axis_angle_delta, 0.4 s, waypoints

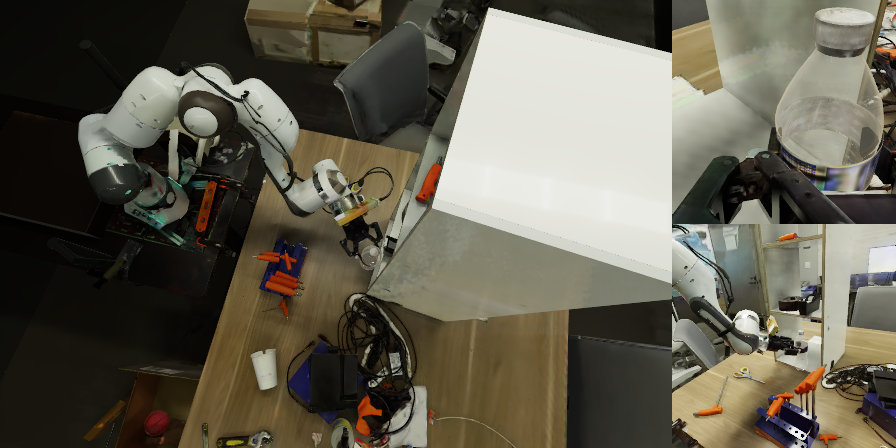R 728 1 166, 68 -65 -33, -70 -71 -3, 56. Camera 681 -255 1271, -8 29 -95, 96 27 0

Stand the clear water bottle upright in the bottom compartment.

position: 6.2 -1.8 -1.5; rotation: -0.20 0.36 0.91 2.3; gripper: 1.6
